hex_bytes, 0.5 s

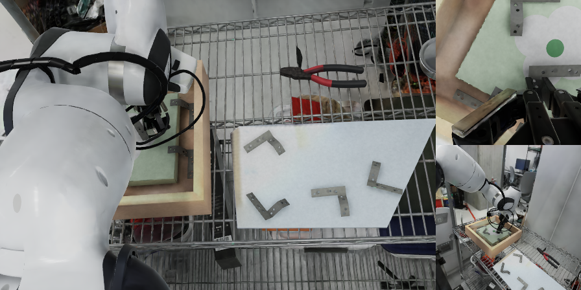R -263 786 454, -22 97 -10, -51 -2 86, 15. Camera 866, -14 88 45, 99 16 0

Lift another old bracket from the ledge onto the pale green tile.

7FE7FD7FD80C7FE808FFD
